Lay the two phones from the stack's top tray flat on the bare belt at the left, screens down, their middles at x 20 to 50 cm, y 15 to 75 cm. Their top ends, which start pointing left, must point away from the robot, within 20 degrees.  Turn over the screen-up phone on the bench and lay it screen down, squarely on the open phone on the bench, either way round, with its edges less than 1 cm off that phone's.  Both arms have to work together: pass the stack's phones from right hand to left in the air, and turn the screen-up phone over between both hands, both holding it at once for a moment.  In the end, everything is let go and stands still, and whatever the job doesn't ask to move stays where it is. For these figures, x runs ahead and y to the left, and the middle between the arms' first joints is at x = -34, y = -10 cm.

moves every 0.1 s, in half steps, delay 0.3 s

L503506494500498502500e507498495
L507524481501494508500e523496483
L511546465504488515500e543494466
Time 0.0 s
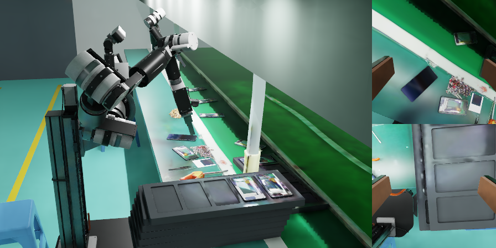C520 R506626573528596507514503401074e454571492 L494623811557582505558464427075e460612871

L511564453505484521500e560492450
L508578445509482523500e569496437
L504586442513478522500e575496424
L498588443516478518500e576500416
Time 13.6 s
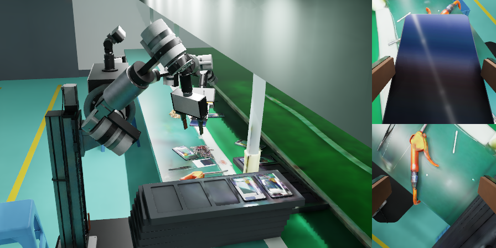C520 R510650633514596526577506437075e494558533 L518671730488564424401500515073e478629856

R499502504e502502500
R502506514504500503500e507504505
R504514531509502505500e515508508
R504520543515504506500e523514511
R504526555519504509500e530520516
R505530567520506513500e537526523
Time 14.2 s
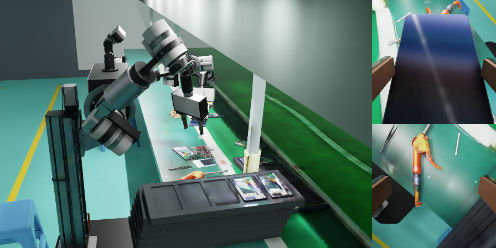C520 R510652636512595529577509437075e497559534 L518671730488564424401500515073e478629856

R505532577524508514500e543530526
R506534584528508514500e546536529
R506534588530508518500e548542531
R506534590531510521500e550548533
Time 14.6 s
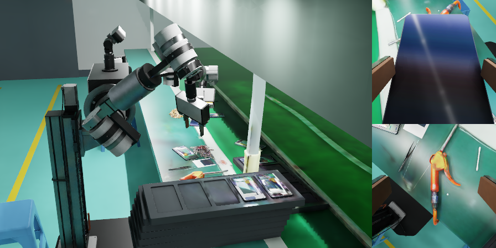C520 R511657651507589545572527436075e504564538 L518671730488564424401500515073e478629856

R504534589533512521500e552554536
R504534589533514521500e551560537
R504532587533514523500e549564539
R502528583535514523500e547568539
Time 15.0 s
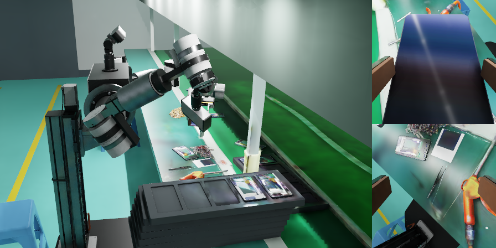C520 R513664672499575566562552441075e514574545 L518671730488564424401500515073e478629856

R502524575535516523500e543572536
R501522567535516523500e539576536
R502520561535516523500e535576537
R501518553533516525500e531580535
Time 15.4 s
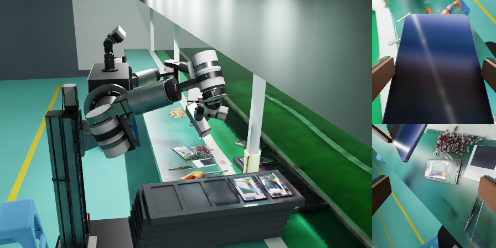C520 R514669690497554584544576453075e524589553 L518671730488564424401500515073e478629856

R500516544531514525500e526578532
R501514536529514522500e520574531
R500512528527514520500e516570531
R499512520526514518500e512566528
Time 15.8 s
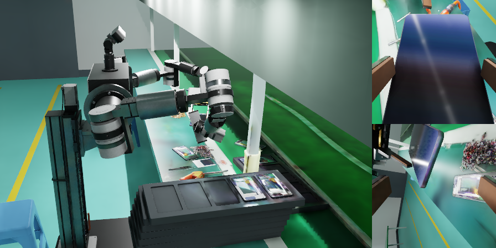C520 R515671702501530596524593471075e531605561 L518671730488564424401500515073e478629856

R500510514524512517500e509560523
R499508510520510517500e505554519
R499506506516508512500e504544517
R499506504513506510500e502536514
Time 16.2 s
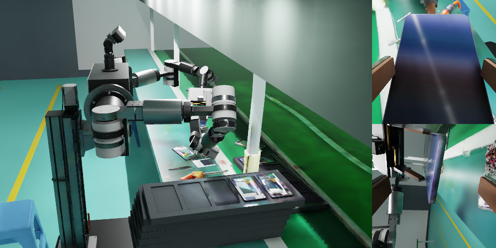C520 R516673707508510599509599489075e534618566 L518671730488564424401500515073e478629856

R500506502509506507500e501526510
R498504500505504505500e501516506
Re500506502
hold
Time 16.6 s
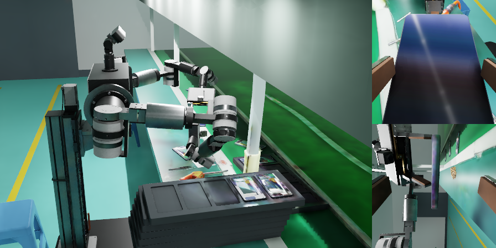C520 R516674708514500599500600500075e534626569 L518671730488564424401500515073e478629856

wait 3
R505500523e499502518
R509500562e499508550
R509498568e498510556
R501498535e498504528
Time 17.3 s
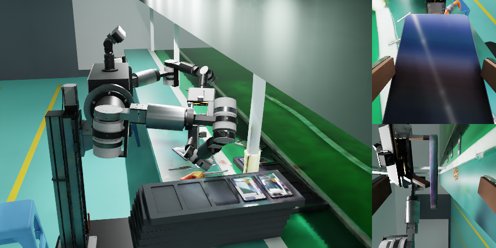C520 R516674710514500599500600500075e534628572 L518671730488564424401500515073e478629856

R499500508
hold
hold
hold
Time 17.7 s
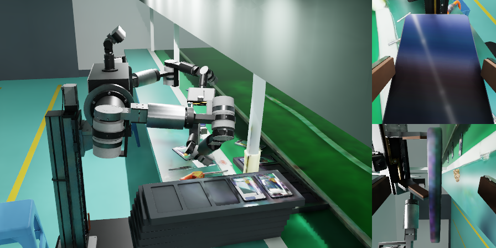C520 R517674718514500599500600500075e534629579 L518671730488564424401500515073e478629856

R502500500500500498460
R502500500500500498460
R500500500500500500460
R500500500500500500461
R500500500500500500476
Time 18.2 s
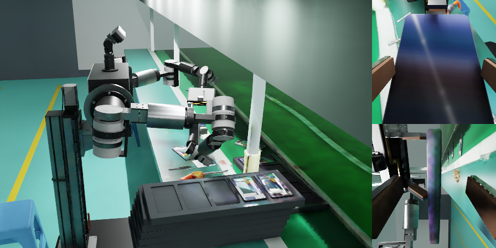C520 R517674718514500599500600500040e534629579 L518671730488564424401500515073e478629856

R500500500500500500493
R500500500500500500493
R500500500500500500493
hold
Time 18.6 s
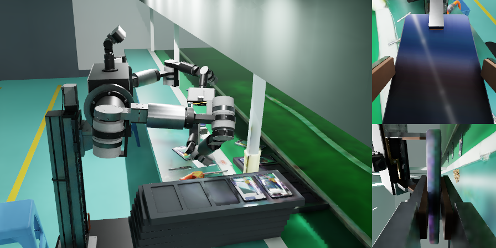C520 R517674718514500599500600500008e534629579 L518671730488564424401500515073e478629856

hold
hold
hold
L500500500500500500514
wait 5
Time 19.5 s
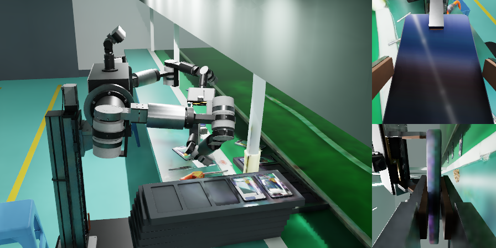C520 R517674718514500599500600500008e534629579 L518671730488564424401500515075e478629856

L500480500
L500460500
L503456525507504509500
L505460549512508516500
L511460554514508518500
L509460554514508518500
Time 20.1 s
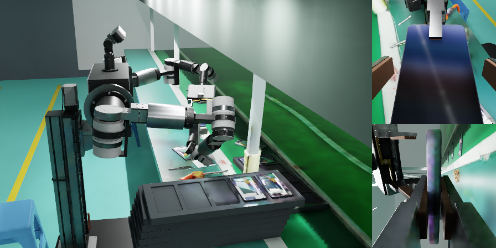C520 R517674718514500599500600500008e534629579 L518665733485566426402496517075e479625855

L509458552514508516500
L509458554514508518500
L506476529509504509500
L503494505
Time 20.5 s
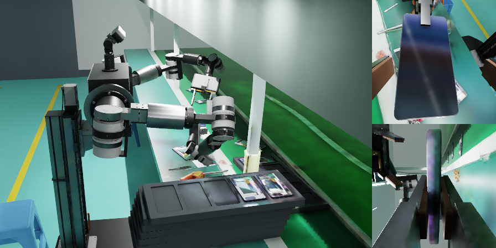C520 R517674718514500599500600500008e534629579 L520657745471570435404480522075e481618852

hold
hold
hold
R498498500501498496493e500498500
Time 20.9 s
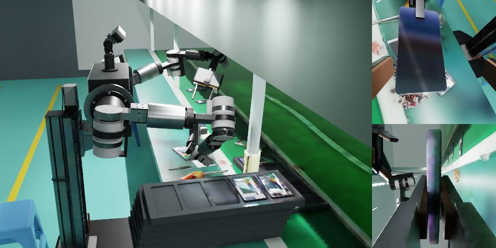C520 R517674718514500599500600500008e534629579 L520653749467571438406476523075e482614850

R494496503500496486493e500496502
R489494509500494472493e499494508
R482492512500490458493e498492512
R476492513500488445493e500488514
R472494514501486434493e499486518
R468498514503482424493e497486520
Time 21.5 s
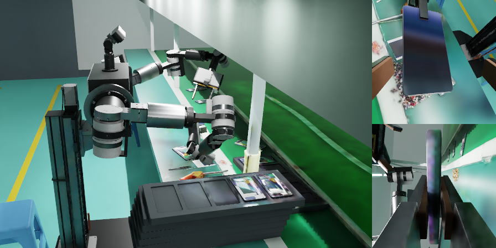C520 R514673720509498600520598501008e534628581 L520653749467571438406476523075e482614850

R466502513504482416494e497484522
R466508513505482410494e496482526
R464518511505480404494e496480528
R466524509508478400494e494480527
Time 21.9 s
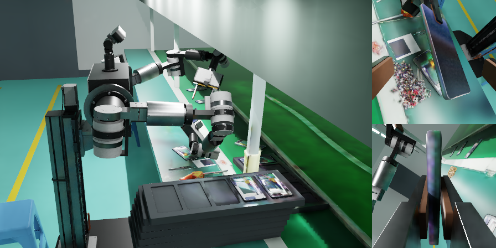C520 R508672723494495600570571508008e534625585 L520653749467571438406476523075e482614850

R471532506510476398494e494482527
R477540503512474399494e494482529
R486544502514474399493e494480529
R492548501514474401494e492480527
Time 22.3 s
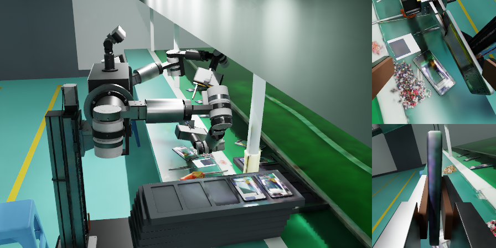C520 R500678725475501597597503525008e533621590 L520653749467571438406476523075e482614850

R500550498513472405493e492482525
R509548495514472411494e492482525
R515546496514474417494e492484525
R519544497513474425493e493486521
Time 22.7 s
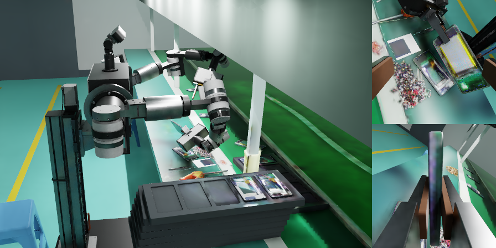C520 R498688724461515591565434539008e531617596 L520653749467571438406476523075e482614850

R523538495511474435493e493488519
R523532495510478443493e494488517
R521526497508482455493e494490513
R516518498504488468493e497494510
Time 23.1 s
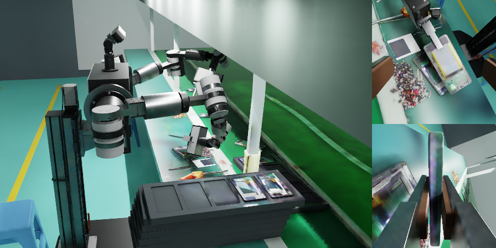C520 R502697723456530585510408538008e530614601 L520653749467571438406476523075e482614850

R510510499503492482493e497496504
R504504499501496492493e500498502
hold
hold
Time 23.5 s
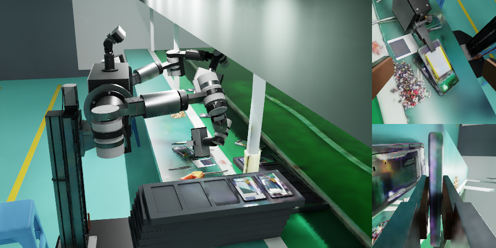C520 R505701723456537582483407533008e529613603 L520653749467571438406476523075e482614850

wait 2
R502506502e499504504
R501516504500496500493e498514514
R499518504500494500493e498518516
R500510502e499510508
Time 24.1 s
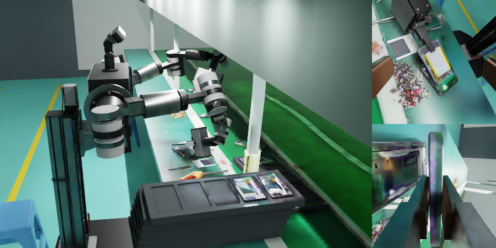C520 R505702723457538582482407533008e529613604 L520653749467571438406476523075e482614850

hold
hold
hold
hold
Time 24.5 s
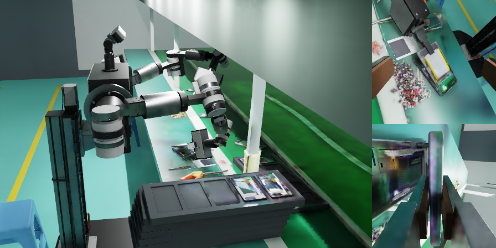C520 R505704724455538581481407533008e528615605 L520653749467571438406476523075e482614850

R500502500
R500504500
R500504500
hold
R500504500
R500504500e506516489
Re506516487
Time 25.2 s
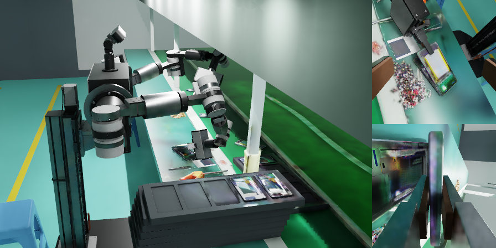C520 R505705724455538581481407533008e528616605 L520653749467571438406476523075e482614850

R500502500
R500504500
R502504500
R500500500
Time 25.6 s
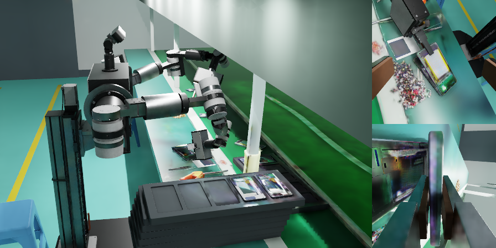C520 R505705724455538581481407533008e529618604 L520653749467571438406476523075e482614850

hold
hold
hold
R502504498496500497514
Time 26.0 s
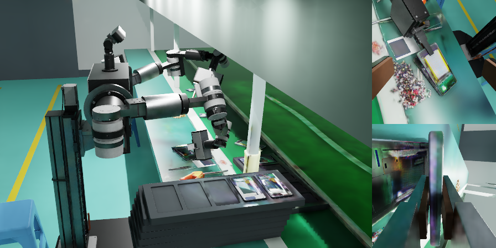C520 R505705724455538581481407533008e529618604 L520653749467571438406476523075e482614850

R502508498492500497507
R501516496487500494507
R503526494483500492500
R500518498489500494500e494488511
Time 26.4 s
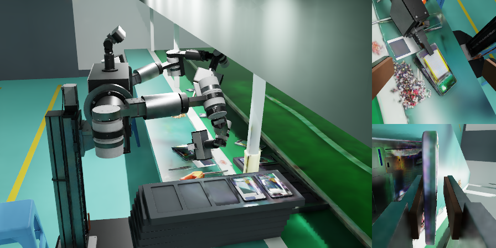C520 R505706723455540580480409535018e528616605 L520653749467571438406476523075e482614850

R503518496489500492509e494488511
R503524494485500492509
R501516496489498494500
R503502492493498495509
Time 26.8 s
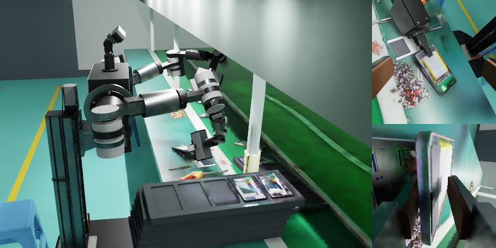C520 R506711722458551575475414545027e526611609 L520653749467571438406476523075e482614850

R508494487493500495509
R508492483494500497510e504488482
R511492481498500500508e512500471
R513494480
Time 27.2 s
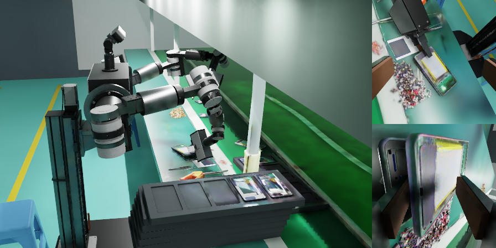C520 R507713720460558571471419551038e525607611 L520653749467571438406476523075e482614850

R513496478
R508498483
R508472483
R511446479
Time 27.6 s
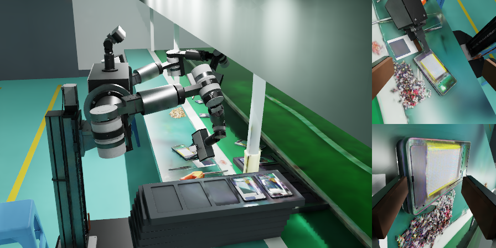C520 R509711716460559570471419552046e525604607 L520653749467571438406476523075e482614850

R512430484500500500528e497450465
R508424487500500500528e493446467
R505456495500502500509
R502490498
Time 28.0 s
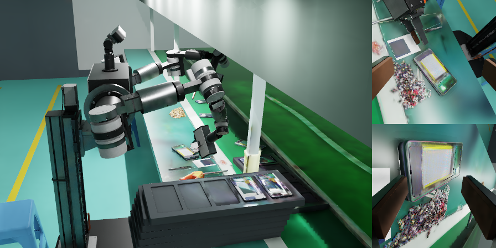C520 R511702712460559570472419552066e525598603 L520653749467571438406476523075e482614850

R500500500
hold
hold
R504496503502502500500e503502494
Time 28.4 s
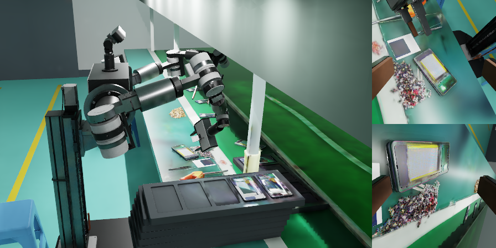C520 R512696711460559570472419552074e525593600 L520653749467571438406476523075e482614850

R511484508506508501500e504500484
R524470514512516504500e508500473
R538456515516526504500e510500459
R553444513517534506500e512500445
R568434507517540508500e513500433
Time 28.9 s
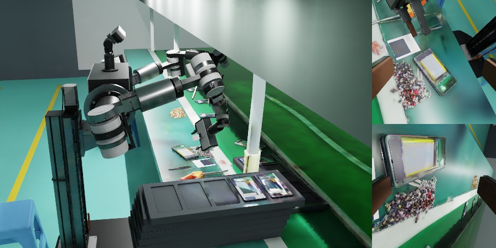C520 R514693713464555575476417550074e526593596 L520653749467571438406476523075e482614850

R581434495517546508500e511502425
R590434478513550510500e510502417
R593442456508552513500e505504408
R588448438504552515500e501504403
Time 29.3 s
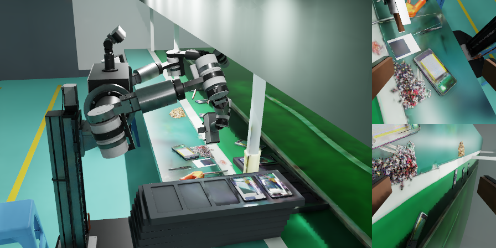C520 R529679715488543589495410543074e528594582 L520653749467571438406476523075e482614850

R578464416495552520500e496504400
R560472403491546521500e490506398
R538488390486540524500e484510397
R510496382482534528500e480510398
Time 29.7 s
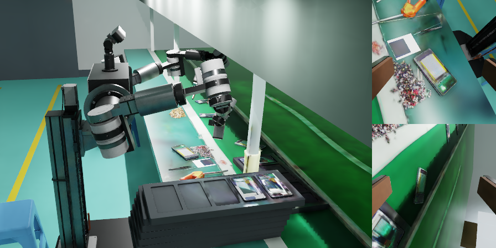C520 R548669702519542588522410538074e528595562 L520653749467571438406476523075e482614850

R484500381480526529500e473510401
R460502383480518529500e471510407
R441502389478510529500e468512415
R428500397480504527500e467512421
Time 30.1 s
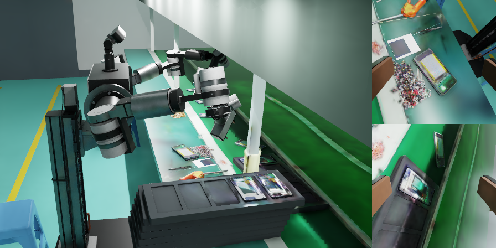C520 R551669677530560574550424541074e524597541 L520653749467571438406476523075e482614850

R420498406482500526500e466512429
R421496414483496522500e466510439
R427492429487492518500e469510447
R437492443490492515500e476508458
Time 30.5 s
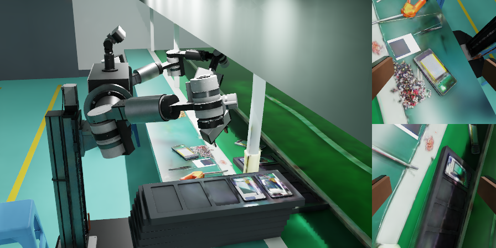C520 R535670654519576562566444550074e517599525 L520653749467571438406476523075e482614850

R453494459492494511500e482506471
R473494478497496506500e488504484
R491498493e495502493
hold
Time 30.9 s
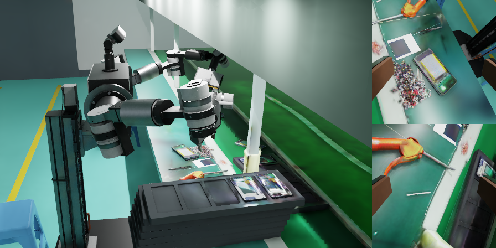C520 R521668641506583556569456558074e512601516 L520653749467571438406476523075e482614850

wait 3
R513500494499504504500e499506496
R542498474501510510500e493526481
R577498444502516516500e485550462
R599504411502522527500e475568450
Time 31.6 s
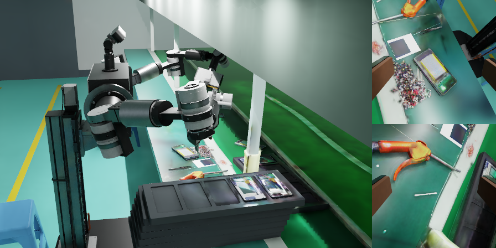C520 R521668639505583555570458558074e510603512 L520653749467571438406476523075e482614850

R606508378505524535500e462576442
R600512346511526538500e448576436
R585514324515526538500e436570435
R563510311519522535500e432558440
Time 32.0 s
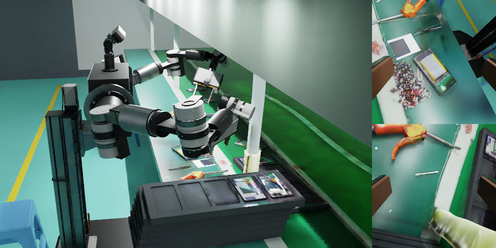C520 R541668620497582556584472546074e504614503 L520653749467571438406476523075e482614850

R540504316522520527500e431544446
R521500335522518519500e436532455
R508496370518514513500e450518469
R503498422511508508500e470508482
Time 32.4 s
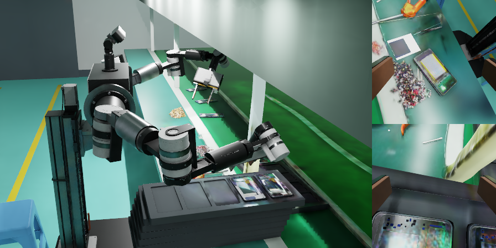C520 R554670581487571569595489529074e492626492 L520653749467571438406476523075e482614850

R500500472e489502494
R501500496
hold
hold
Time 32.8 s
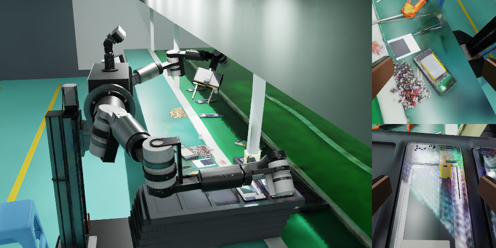C520 R555669563487564576597493523074e485630486 L520653749467571438406476523075e482614850

hold
R498508500e494500497
R494520499500502500500e487502492
R494522497e485504492
R496512497e491502495
hold
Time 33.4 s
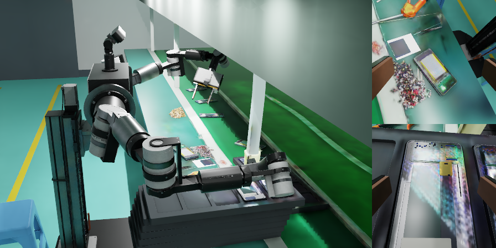C520 R555671563488564576597493522074e484630486 L520653749467571438406476523075e482614850

hold
hold
hold
R500502500
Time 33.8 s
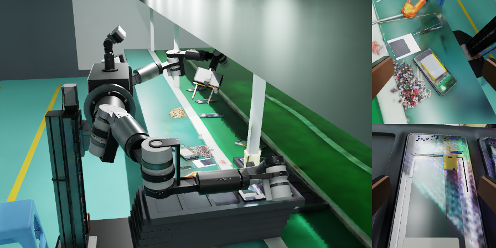C520 R555673563488564576597493522074e483630485 L520653749467571438406476523075e482614850

R500504498
R501504496
hold
R500504500
R500504500
R500504500
hold
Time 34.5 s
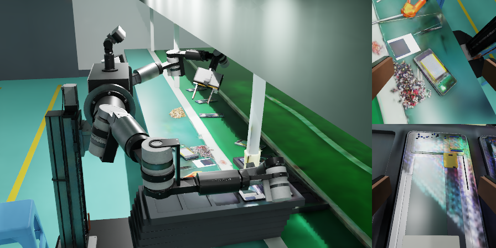C520 R555674563488564576597493522074e483630485 L520653749467571438406476523075e482614850

R500504500
R500504500
R500504500
R500500500
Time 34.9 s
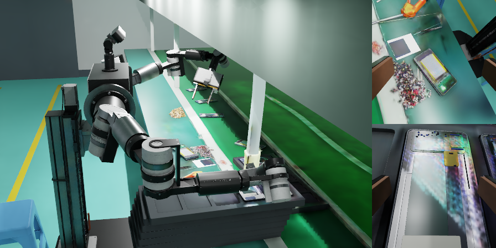C520 R555674563488564576597493522074e483630485 L520653749467571438406476523075e482614850

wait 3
R502500500
R504500501
R504500501
R504500501
R506500501
R506502501
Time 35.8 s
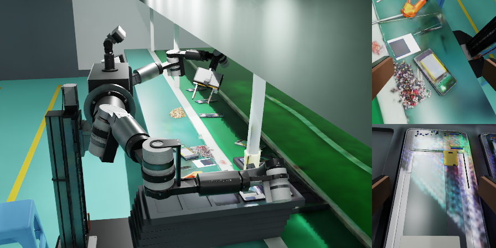C520 R555674563487564576597493522074e484631486 L520653749467571438406476523075e482614850

R504502501500500502500
R502502500499500504500
R504502501499500506500
R504502501
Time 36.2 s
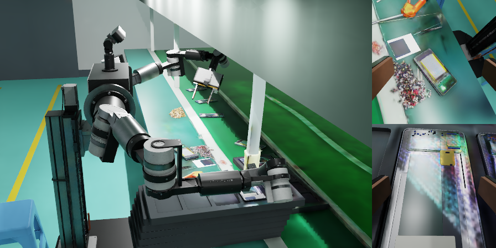C520 R556674563487564576597494522075e485631486 L520653749467571438406476523075e482614850

R504502501497500504500
R502504500497500506500
R502506500
R502504500
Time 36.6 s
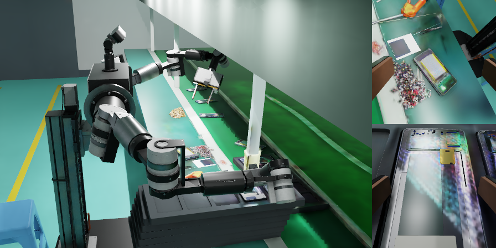C520 R556675563484564575598498522075e486631487 L520653749467571438406476523075e482614850

R500504500500500502484
R500504500500500502484
R500502498500502500486
R500502498500502500486
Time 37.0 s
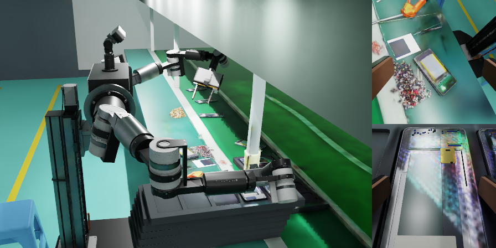C520 R556675563483564575597499522073e487631488 L520653749467571438406476523075e482614850

R500502500498500502486
hold
hold
hold
